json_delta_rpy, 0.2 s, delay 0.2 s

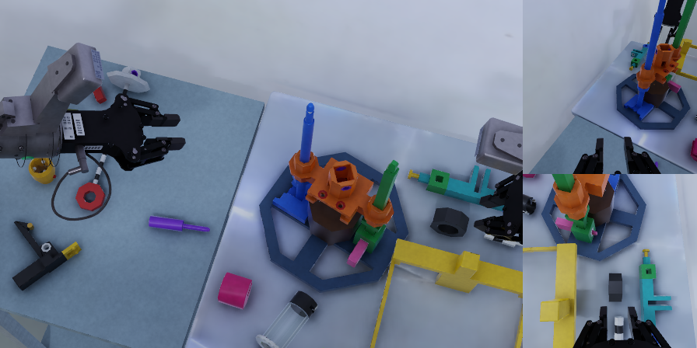R 536 -188 82, 1 50 -87, 100 -2 0, 24. L 505 205 140, 46 -78 -42, -86 -50 0, 24. Camera 104 -29 1031, 39 12 -91, 29 -96 0

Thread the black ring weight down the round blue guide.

{"right": {"position": {"x": -0.2, "y": 6.0, "z": -12.8}, "rotation": {"roll": -0.1, "pitch": 0.3, "yaw": -0.1}, "grip": 0.46}, "left": {"grip": 0.35}}
